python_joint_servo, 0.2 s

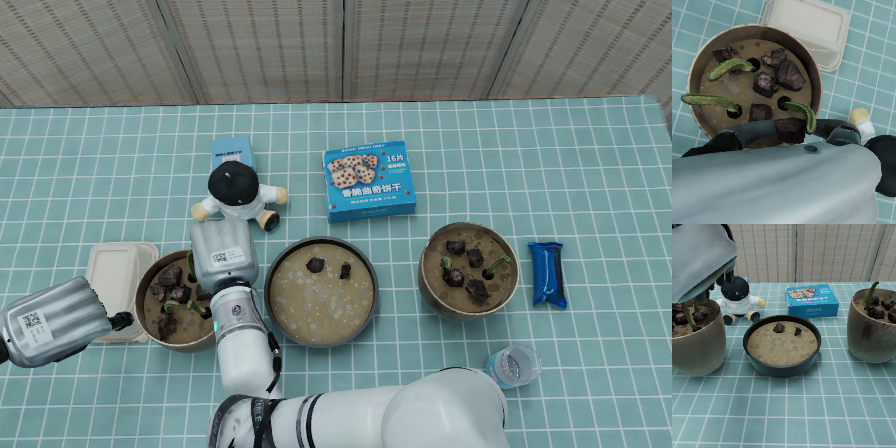R joints 111 -108 25 -67 19 67 -38, 448 174 156, 0 44 -90, 97 23 11, 12, tips 3 109 111, -9 126 142, -13 84 77, -31 89 70, -47 89 61. L joints -64 -47 39 -87 107 75 -2, 349 306 189, 0 0 -100, 50 -87 0, 35, tips -2 92 127, 15 123 152, 17 85 87, 30 82 75, 47 84 65. Camera 220 -23 861, 39 0 -92, -3 -100 -1
right.servo_j([1.938, -1.879, 0.433, -1.176, 0.330, 1.172, -0.655])
right.gripper.move(0.012)
right.move_thumb(0.003, 0.109, 0.111)
right.move_index(-0.009, 0.126, 0.142)
right.move_middle(-0.013, 0.084, 0.077)
right.move_ring(-0.031, 0.089, 0.070)
right.move_little(-0.047, 0.089, 0.061)
left.servo_j([-1.125, -0.825, 0.676, -1.513, 1.875, 1.306, -0.038])
left.gripper.move(0.035)
left.move_thumb(-0.002, 0.092, 0.127)
left.move_index(0.015, 0.123, 0.152)
left.move_middle(0.017, 0.085, 0.087)
left.move_ring(0.030, 0.082, 0.075)
left.move_little(0.047, 0.084, 0.065)

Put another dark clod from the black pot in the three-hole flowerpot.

right.servo_j([1.933, -1.888, 0.427, -1.172, 0.320, 1.172, -0.647])
right.gripper.move(0.028)
right.move_thumb(0.001, 0.106, 0.118)
right.move_index(-0.009, 0.127, 0.142)
left.gripper.move(0.039)
left.move_thumb(-0.002, 0.093, 0.126)
left.move_index(0.015, 0.122, 0.151)
